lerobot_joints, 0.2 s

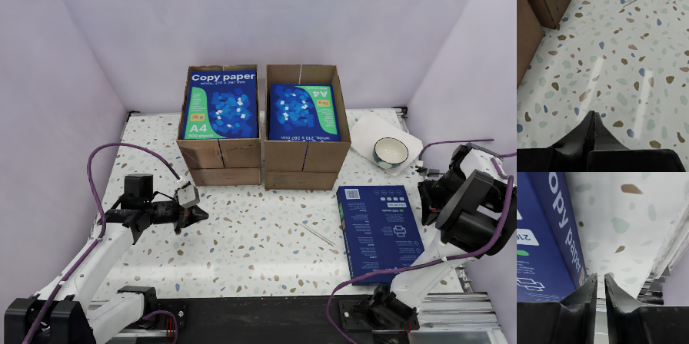R joints -35 115 85 -68 -3 -35, 251 -492 49, -8 11 -99, 0 -99 -11, 11. L joints -3 64 35 -22 57 47, 238 160 125, 28 -86 -43, -95 -32 1, 0. Camera -80 -1 851, 54 1 -84, 0 -100 -2
{"right_j1.pos": -35.2, "right_j2.pos": 115.2, "right_j3.pos": 85.4, "right_j4.pos": -67.8, "right_j5.pos": -2.8, "right_j6.pos": -35.5, "right_grip.pos": 12, "left_j1.pos": -2.8, "left_j2.pos": 64.4, "left_j3.pos": 34.6, "left_j4.pos": -22.2, "left_j5.pos": 57.1, "left_j6.pos": 47.1, "left_grip.pos": 0}

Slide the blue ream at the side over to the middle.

{"right_j1.pos": -35.0, "right_j2.pos": 116.7, "right_j3.pos": 84.7, "right_j4.pos": -68.5, "right_j5.pos": -0.5, "right_j6.pos": -36.0, "right_grip.pos": 12, "left_j1.pos": -2.8, "left_j2.pos": 64.4, "left_j3.pos": 34.6, "left_j4.pos": -22.2, "left_j5.pos": 57.1, "left_j6.pos": 47.1, "left_grip.pos": 0}
